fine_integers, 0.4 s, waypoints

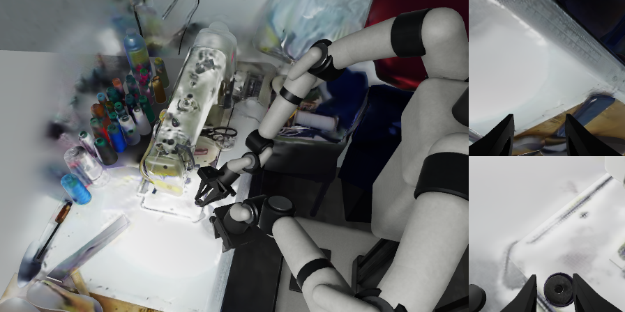R 495 44 22, 58 62 -52, 73 -69 -1, 26. L 395 189 123, 30 24 -92, -63 78 0, 37. Camera 304 493 1005, 11 -53 -84, -98 -21 0
49494,4396,2175,-22418,-9641,-12584,2599,39472,18881,12280,-9254,26031,1839,3664

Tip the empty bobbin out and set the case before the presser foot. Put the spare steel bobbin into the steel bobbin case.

47566,3339,5151,-22459,-9651,-12628,3350,39475,18894,12278,-9253,26029,1840,3693
